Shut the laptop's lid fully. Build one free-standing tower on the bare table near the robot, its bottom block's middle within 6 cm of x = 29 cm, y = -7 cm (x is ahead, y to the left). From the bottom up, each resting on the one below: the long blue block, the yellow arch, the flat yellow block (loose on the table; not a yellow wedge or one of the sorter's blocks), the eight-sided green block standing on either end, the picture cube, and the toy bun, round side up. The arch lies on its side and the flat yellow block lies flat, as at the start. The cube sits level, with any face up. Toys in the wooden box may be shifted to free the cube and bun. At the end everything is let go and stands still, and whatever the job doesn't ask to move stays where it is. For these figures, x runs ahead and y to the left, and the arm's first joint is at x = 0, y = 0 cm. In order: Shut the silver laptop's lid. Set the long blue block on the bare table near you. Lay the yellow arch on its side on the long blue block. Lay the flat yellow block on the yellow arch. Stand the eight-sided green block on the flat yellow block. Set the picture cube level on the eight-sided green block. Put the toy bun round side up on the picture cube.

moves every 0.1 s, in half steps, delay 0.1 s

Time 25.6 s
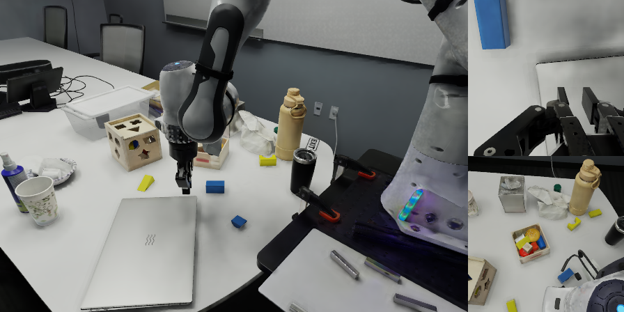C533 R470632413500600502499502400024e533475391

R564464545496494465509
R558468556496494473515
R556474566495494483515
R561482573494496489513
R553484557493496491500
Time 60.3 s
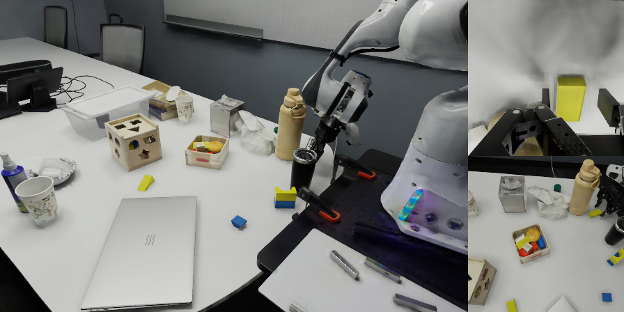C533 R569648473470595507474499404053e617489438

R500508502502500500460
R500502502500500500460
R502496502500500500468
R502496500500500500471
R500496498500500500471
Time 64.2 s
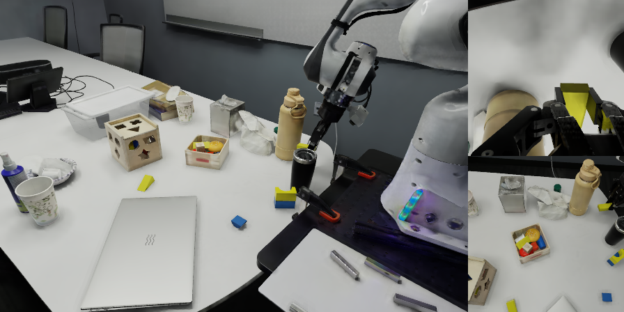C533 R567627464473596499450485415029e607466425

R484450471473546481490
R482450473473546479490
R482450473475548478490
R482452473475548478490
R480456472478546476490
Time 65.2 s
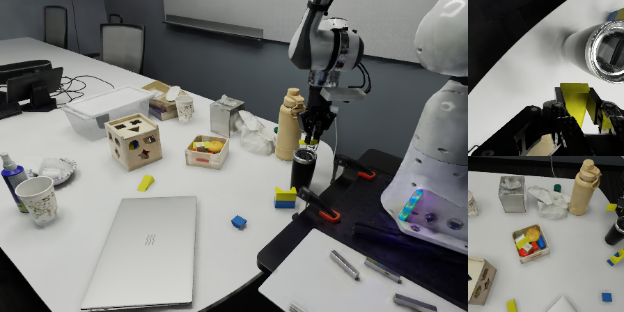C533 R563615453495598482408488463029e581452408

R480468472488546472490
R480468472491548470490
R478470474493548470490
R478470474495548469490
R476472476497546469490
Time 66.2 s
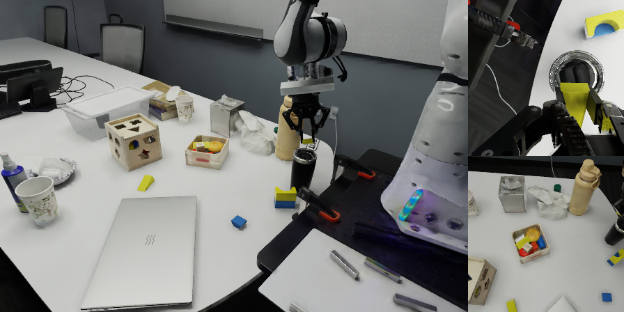C533 R556607441516595474405522522029e573448397

R473476479513546470490
R471476479515546472490
R471476477517546472490
R472478475518546475490
R472480473520546475490
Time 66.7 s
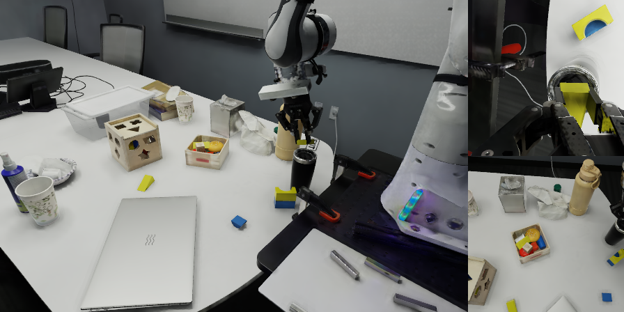C533 R552605436525594477421533551029e570447392

R472480473522544475490
R472484471524544478490
R470486471524544478490
R470492471525546482490
R470496471527546486490
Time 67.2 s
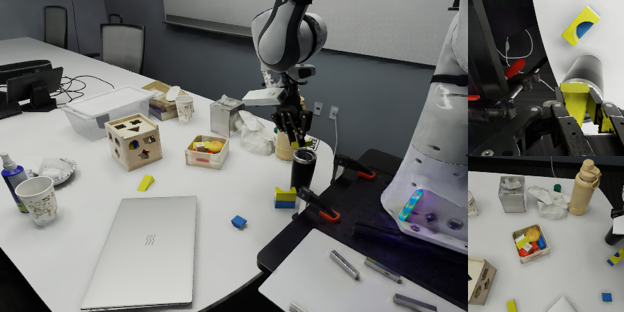C533 R547604430532593483444533576029e568446388

R472504473528546490490
R470510475531546495490
R471518479531544497490
R472524485529540499490
R477524492524532500490
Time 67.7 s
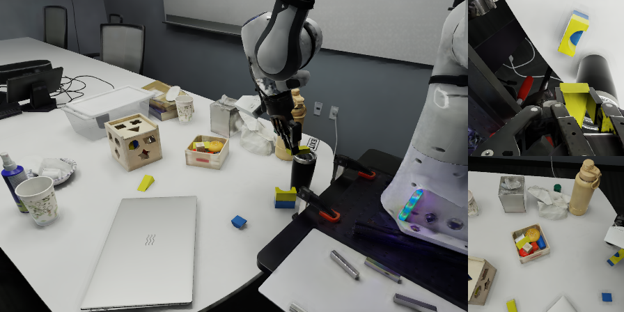C533 R542606423533594489471521593029e565446384

R482526501520526499490
R485526506516520501490
R487526508514518500490
R486526510514516500490
R484526510512516498490
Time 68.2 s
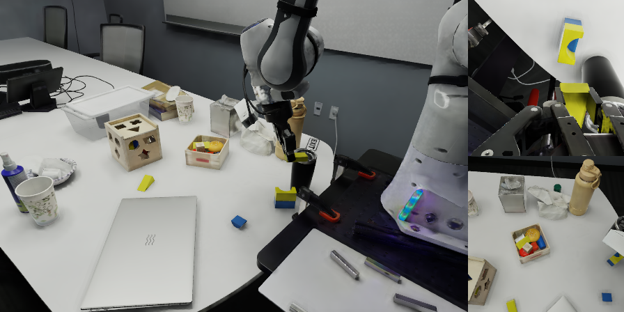C533 R540609420532595494486511598029e563447383

R485526508512514498490
R484520510510510500490
R486516512506506499490
R488512514
R487508516
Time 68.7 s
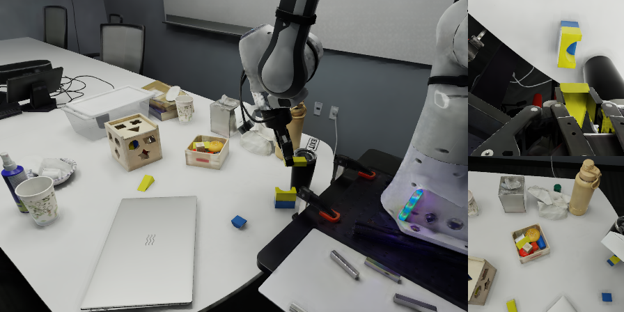C533 R540612419532595496493507600029e560449383

R485508516
R485508516
R486508514
R488506510
R491506507
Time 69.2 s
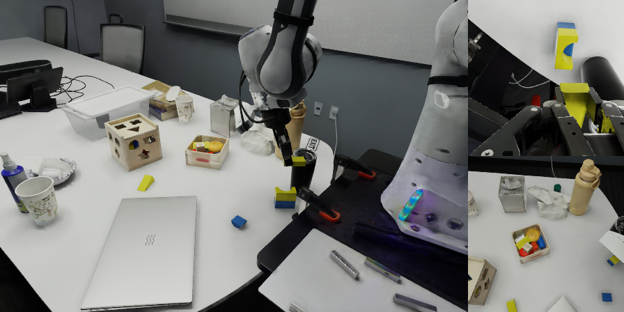C533 R539612420532595496494506600029e558449383

R495502503
hold
hold
hold
R502496498
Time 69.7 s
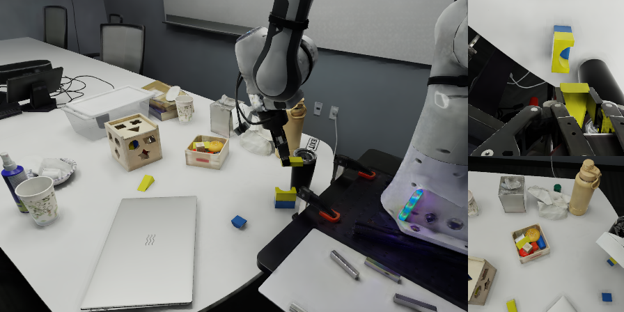C533 R538613421532595497494505600029e556450382

R502496498
R502498498
R502498498
R502498498
R502498498
R502498498
R502498498
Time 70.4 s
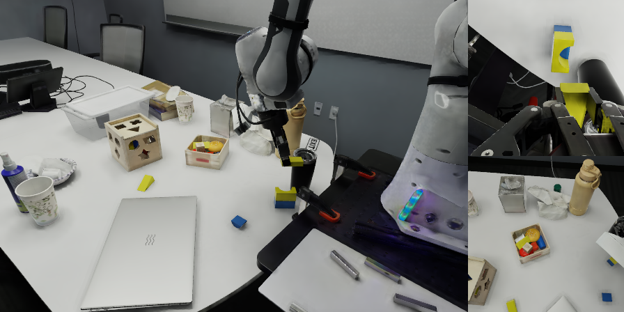C533 R538613422532595497494505600029e556450382

R502498498
R502498498
R502498498
R502498498
R497522493506506503490
R494548489510512504490
R492570489510510502490
R492584487510508500490
R492586489509504497490
R491576494507504497490
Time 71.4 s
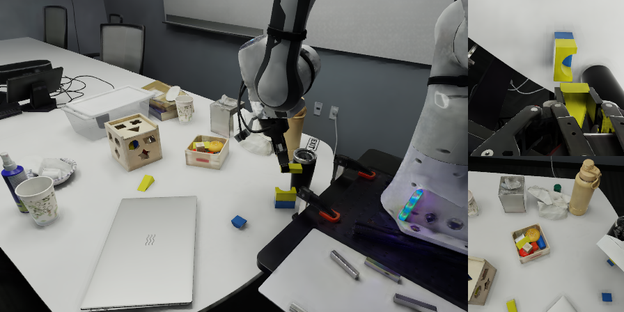C533 R538619420530595498497503600029e552453383

R490566500505504497490e431558501
R485558504e441552501
R485552506
R485546504
R486542502
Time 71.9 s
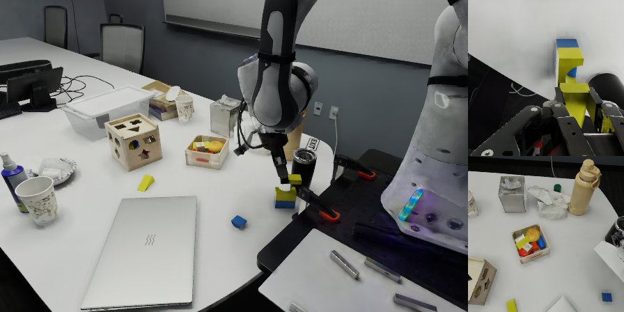C533 R539627419531595499500501600029e544460384

R488540500
R488534500
R488532500
R489530502
R490530500
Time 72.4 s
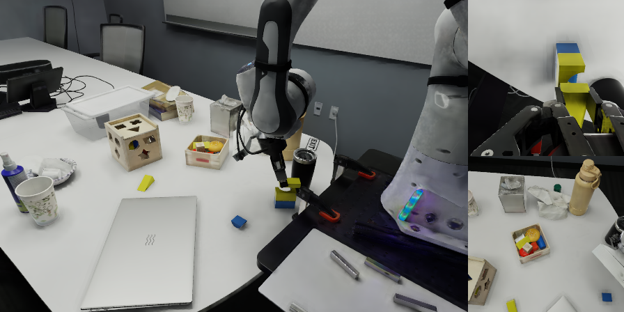C533 R538630419531595499500501600029e541463384

R490530500
R490528500
R490524500
R490522500
R488520500
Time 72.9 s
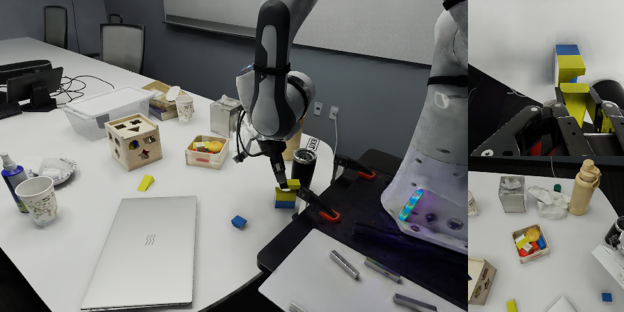C533 R538632420531595500499500600029e540464384

R490520500
R494514501
R498510502
hold
hold
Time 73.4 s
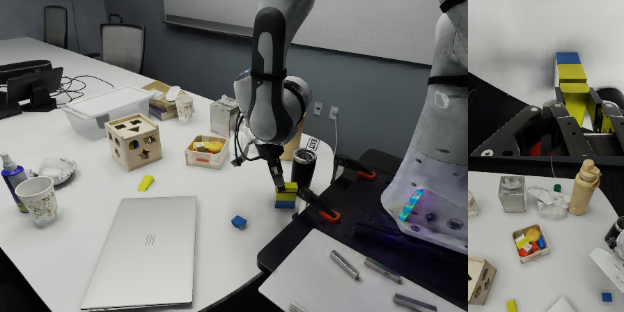C533 R537634420531595500499500600029e538467385

R500496498
R500494498
R500494498
R500494498
R500494498
R500494498
R500494498
R500494498
R500494498
R500494498
R502496498
R503496496
R505498497
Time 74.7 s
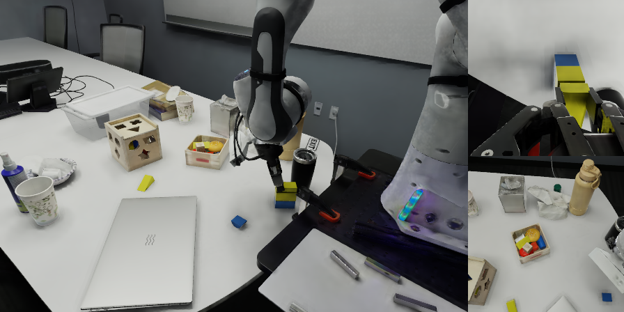C533 R536634420531595500499500600029e538467385

R505498497
R505498497
hold
hold
hold
hold
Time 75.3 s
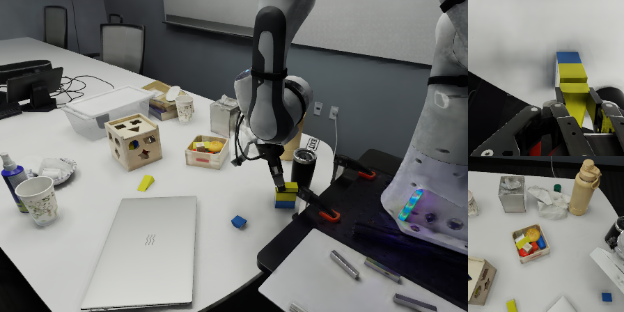C533 R537634419531595500499501600029e538466385

hold
R500500502502500500525
R500500502502500500525
R500500502502500500525
R500500502500500500517
R500500502500500500508
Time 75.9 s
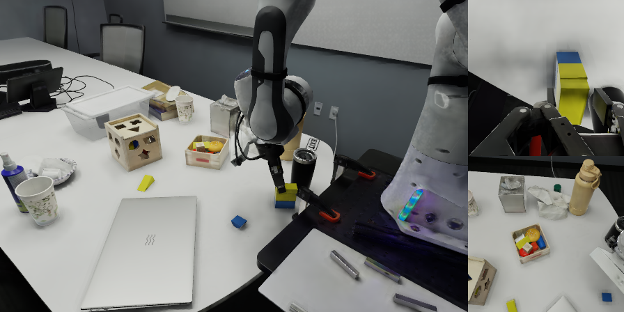C533 R537634419531595500499500600049e538466385

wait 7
R500482500
R500464500
R497442520500498502500
R494424536495498503500
R493426556493498503500
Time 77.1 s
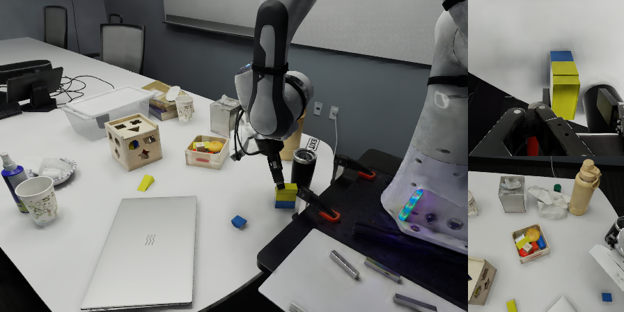C533 R536630422530596501500499600054e541464385

R490432571489498504500
R491442582487496504500
R487454591485492504500
R486464597484486501500
R484470599484482501500
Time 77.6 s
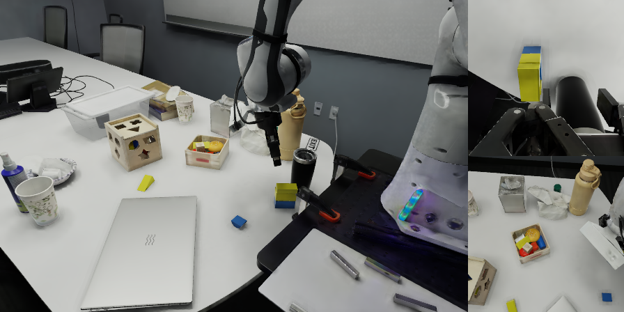C533 R534619435525597497501503600054e550457388

R480476598482480501500
R476480595480478501500
R474484595478476500500
R474490595476474500500
R474498597475474502500
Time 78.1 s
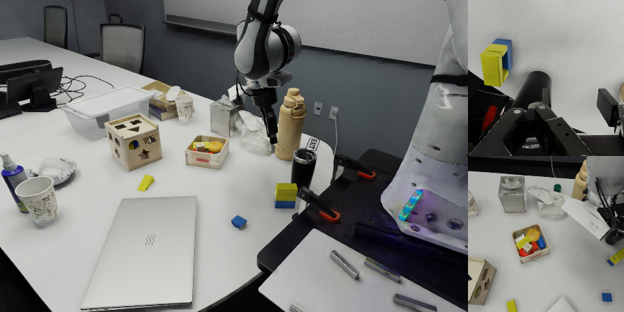C533 R531612453523597491490511599054e554457396

R474504597475474502500
R474510597475474504500
R472512597477474506500
R472512597476474508500
R474514597478472513500
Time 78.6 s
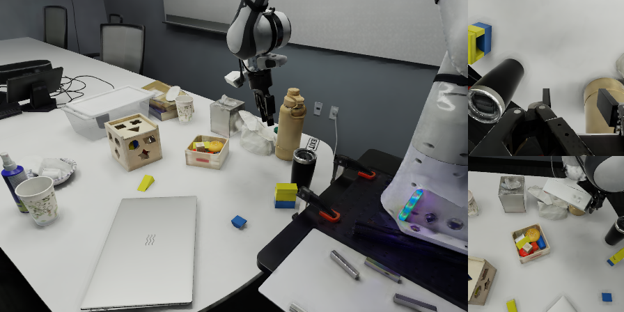C533 R529607471522596485476521595054e556461405

R476514597477472515500
R476516597477472517500
R480516598481472519505
R482518600482472521505
R484520599484472524500
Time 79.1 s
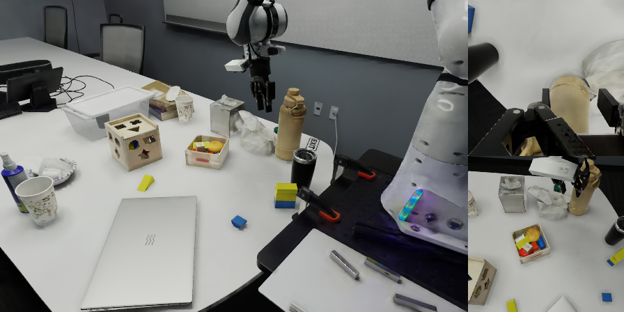C533 R528604487517597480461525589054e557468414

R492524596484472526500
R499526595486472526500
R503530592488474526500
R514536585489474529500
R525540581491474529500
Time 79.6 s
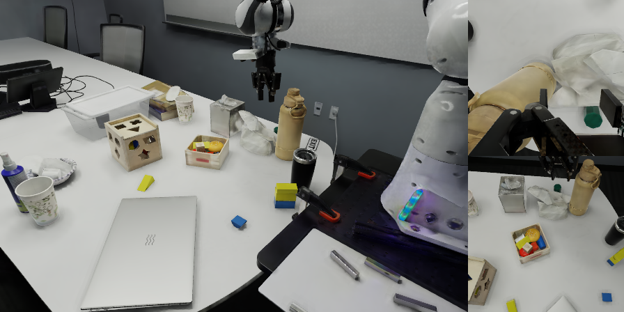C533 R531602507506597478443521580059e563476425

R534544575491474529500
R542552566491474529500
R548560556491474529500
R549568550491474529500
R542584543492476527500
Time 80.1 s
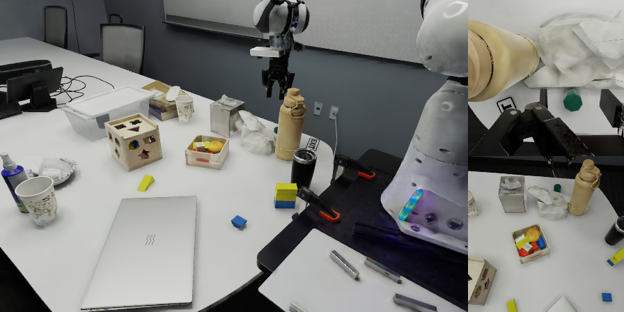C533 R542605521494597477430512570059e571484433

R534596538494476527500
R527602533494478525500
R511586522493484519500e519596535
R499584516493486517500e511594530
R490578511493488515500
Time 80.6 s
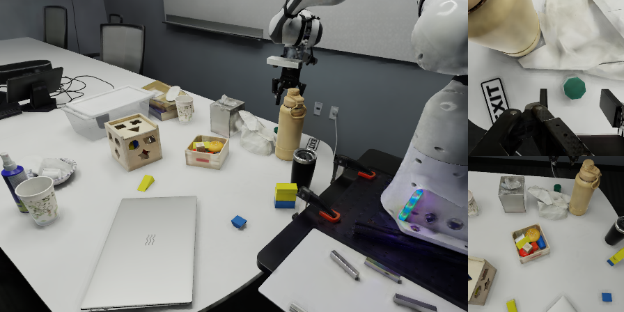C533 R551617527486596475421504562059e578495440

R491576507494488511500
R495572503494490511500
R496566501494492509500
R496554499494494509500
R492548497494496509500
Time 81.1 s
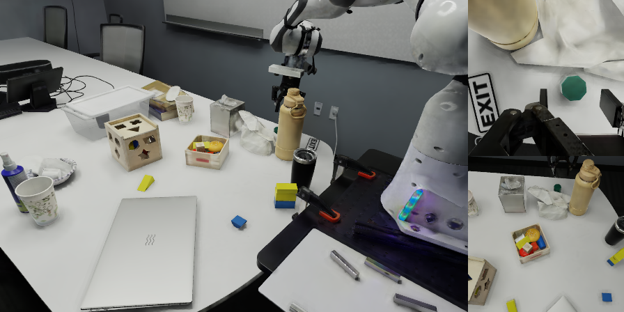C533 R552625529483595474418501558059e579503442

R490544496495496507500
R489544494493496507500
R489546492493498507500
R489548492493498507500
R491546490495498507500
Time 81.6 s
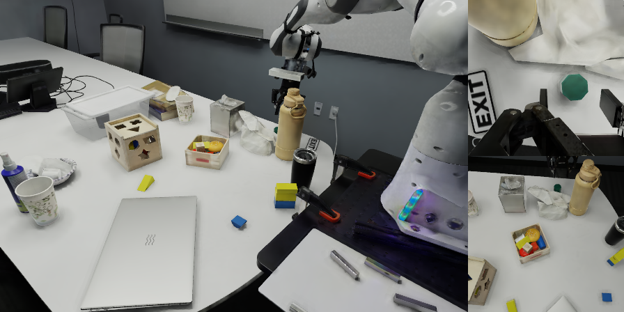C533 R552628530483595474418501557059e579507443

R491540490495498507500
R491534492495498507500
R491530494495498507500
R489528492495498507500
R489530490495498507500
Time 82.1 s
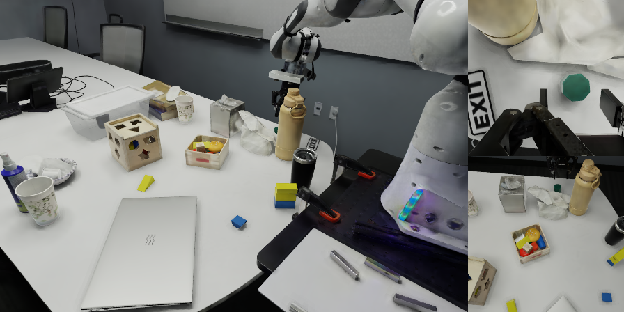C533 R552630530483595474418501557059e579509443

R490530488495498507500
R493526491495498507500
R497518495
R498508500
hold
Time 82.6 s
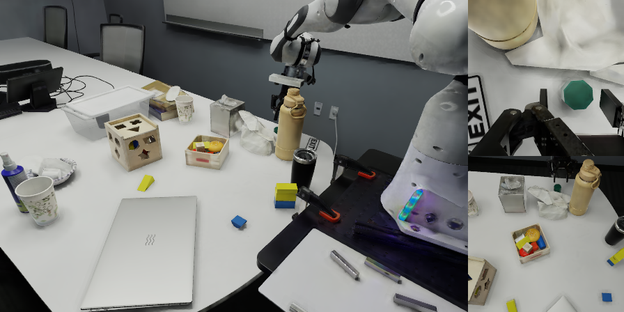C533 R551634528480594471417500556059e580512444

R498494502
R498494500
R498496498
hold
R501500496
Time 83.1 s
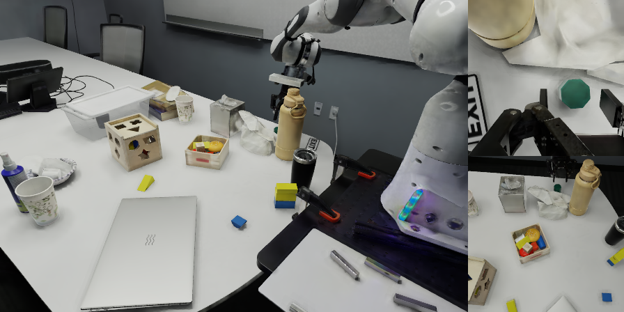C533 R550634529480594471417499556059e581514444

R501500496
R501500496
R501500496
R501500496
R501500496
R501500496
R501500496
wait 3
R502498500
R504496501
R504496501
R493508505505490497505
R484520510507478493505
R486536510507478493500
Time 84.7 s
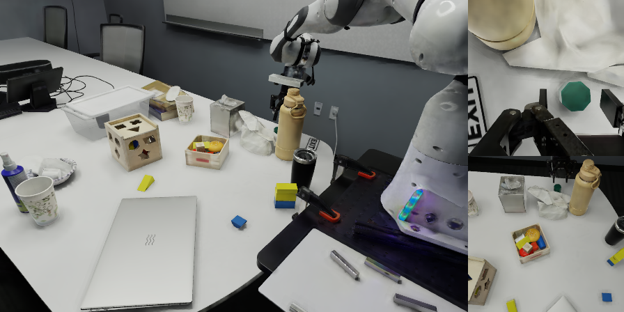C533 R550634529480594471417499556060e580514444

R492546511507484495500
R501554516507490497500
R509554522507492497500
R510550526507494497500
R508544528509494497500
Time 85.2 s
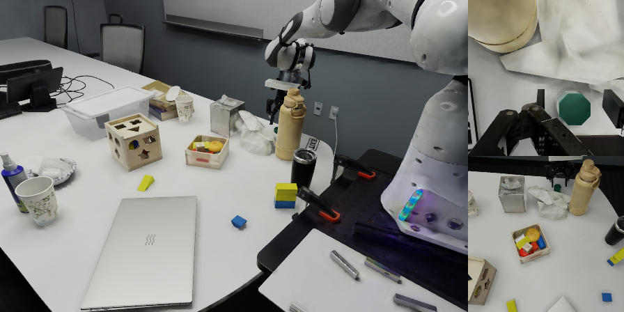C533 R548639526483594470413501550064e578517443

R506540525508494499500
R506538525506494499500
R506536525506496499500
R506534525506496499500
R507528521506496499500
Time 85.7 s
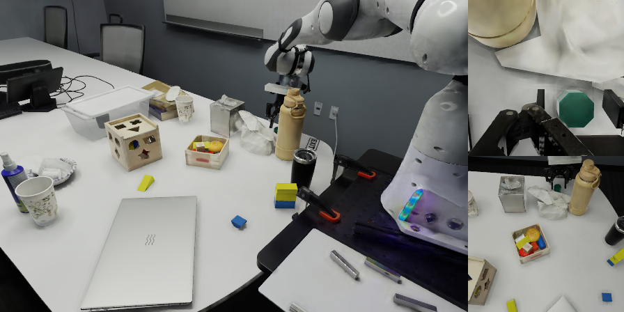C533 R548643527484594470413501550064e578521443

R507522519506496499500
R507516519506496499500
R507516519506496499500
R507516519506496499460
R505514521506496499460
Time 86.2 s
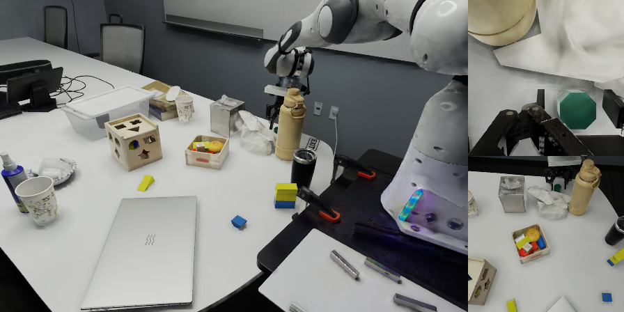C533 R548645527484594471413501549063e578524443

R503508521506498501460
R501502518504498501460
R500498512502500500460
R499498504500500500463
R498498498500500500463
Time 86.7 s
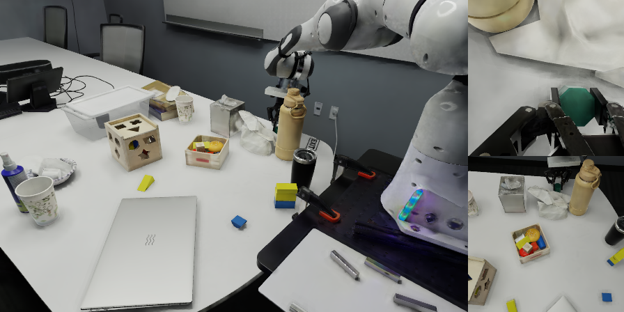C533 R549646530485595473412500548037e579527443

R499498494498500500463
R499498494
R499498494
R499498494
R499498494
R499498494
R499498494
R499498494
R499498494
R499498494
R499498496
R498498498
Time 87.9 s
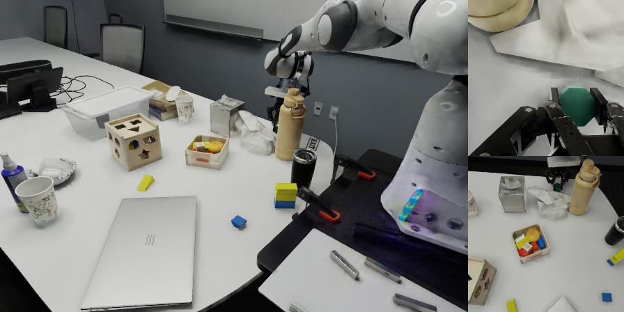C533 R549647530485595473412500548037e579527443

R498498498
R498498498
R498498498
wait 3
R498476500
R500454500
R498414498
R499380496
R494352489
R489336478
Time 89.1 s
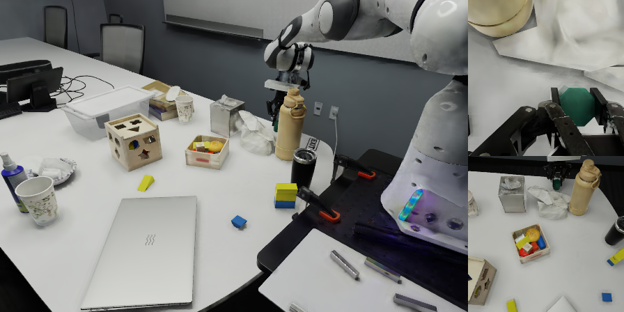C533 R548640531485595473412500548037e578521443

R480334462
R472338449
R455358430497502495490
R440376417497502495490
R436412410497502495490
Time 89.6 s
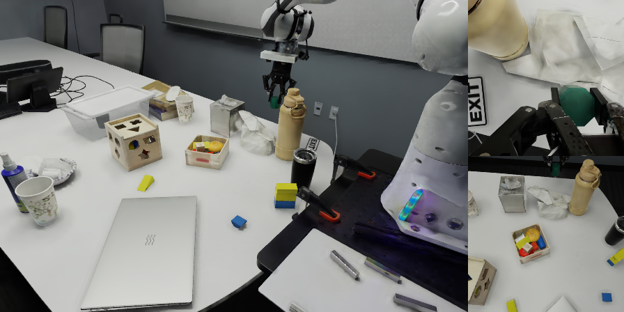C533 R540609526485595472412500547037e575495439

R439442411
R445464414
R467482444
R476490446504506499490
R481492440506506499490
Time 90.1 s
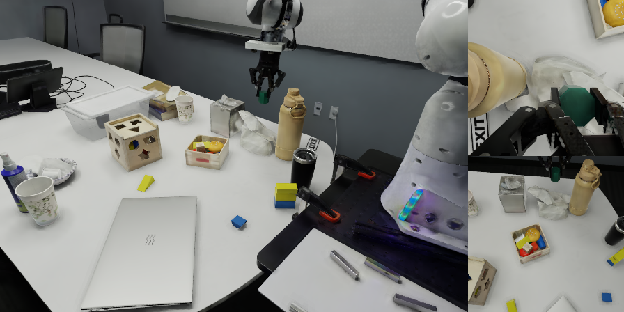C533 R527600510488594468411504546037e570480431

R479492430506506499490
R483490444506506501490
R488490439508506501490
R496490435508506501490
R500494423508508501490
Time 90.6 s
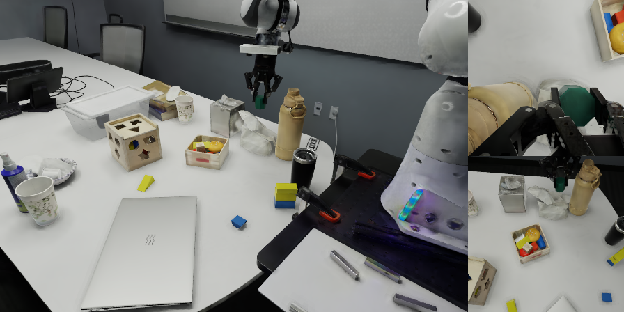C533 R524600497489594467411506545037e569473425

R499492441508508503490
R502492438508508503490
R504494436509508506490
R508496426509508506490
R505494444509508506490
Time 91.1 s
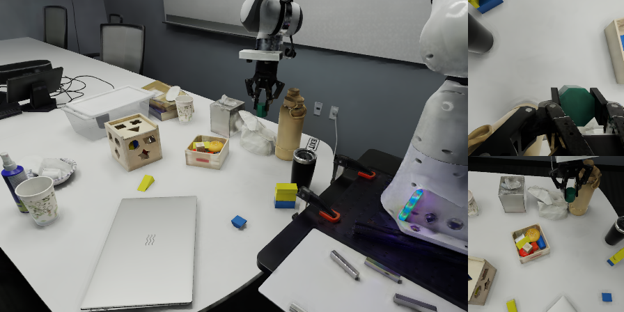C533 R524601482491594467411507545037e570465419

R510494441509508506490
R512494439509508508490
R515496432509508508490
R510494449509508508490
R513494447511506508490
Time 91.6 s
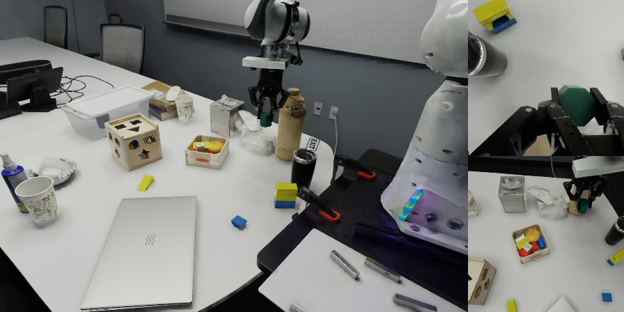C533 R527603467490594467412507546037e572458413

R515496446511506508490
R518498436511506508490
R514496454511504508490
R516496452511504508490
R516496450511504508490
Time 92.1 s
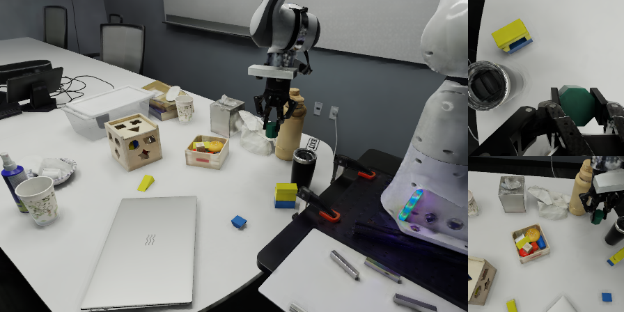C533 R530605452489594467412506547037e574453407

R518498440511504508490
R513496460511504508490
R513498458511504508490
R513502456513504508490
R517508446513504508490
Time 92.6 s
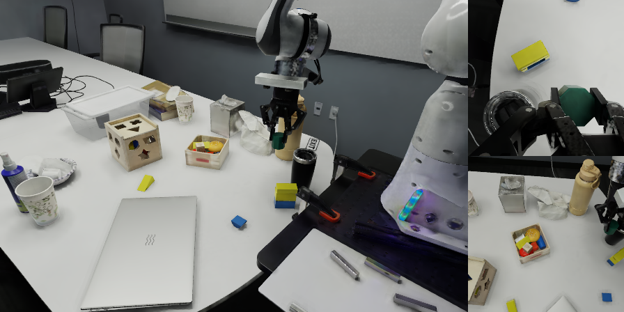C533 R534607439488594467412505547037e575450402

R512504461511504506490
R514510462511504506490
R512516463511504506490
R513526456511504506490
R511520471512504504490
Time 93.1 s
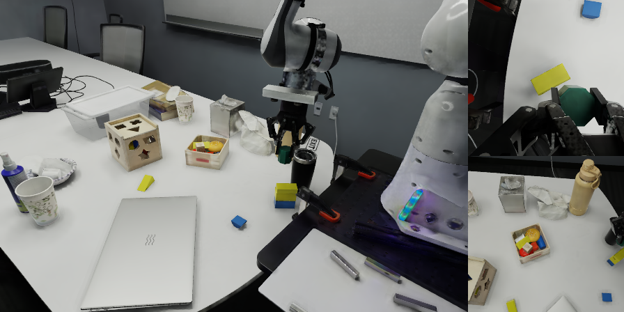C533 R537611426487594468412504547037e575448399

R511532484512504504490
R507540497510504504490
R506546503510504504490e473532540
R502546511508504503490e473534542
R499546520508504503490
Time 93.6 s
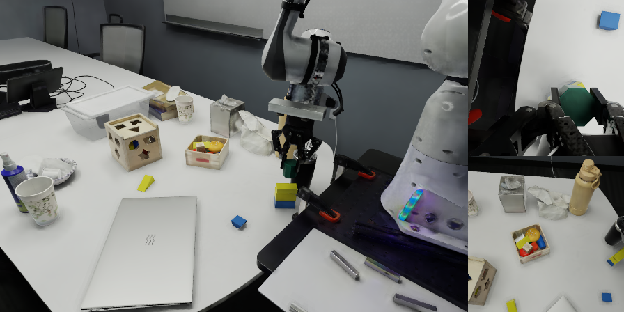C533 R540617415486594470412502547037e573450400

R496544528508504503490
R489540533508504503490
R486536536508504503490
R485534540508504503490
R485532540508506503490
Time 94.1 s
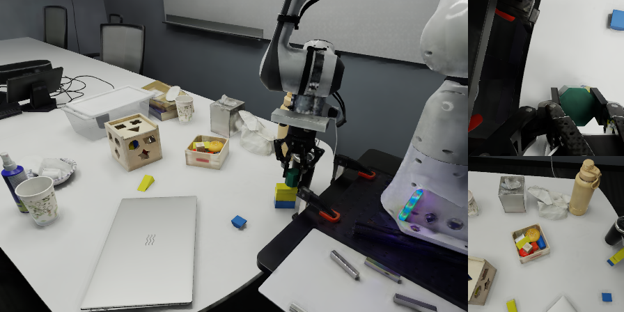C533 R542622413486594470412502547037e570453405

R485530540508506503490
R487528540508506503490
R487524540508506503490
R487522540508506503490
R488518539508506503490
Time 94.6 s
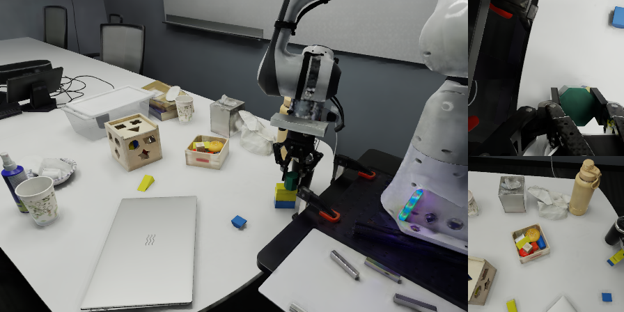C533 R542625413486594470412502547037e569456408

R488516539508506501490
R490514539508506501490
R490512539508506501490
R490512539508506501490
R491512533506504503490
